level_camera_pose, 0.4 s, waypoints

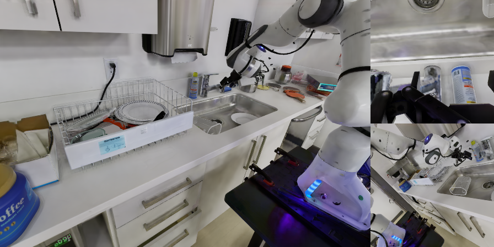R 299 371 1174, -30 82 48, -85 0 -53, 89. Camera 1252, 4 50 87, 100 -7 0
R575593543470582548415500447089

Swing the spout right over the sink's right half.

R585594552470582549415500447034
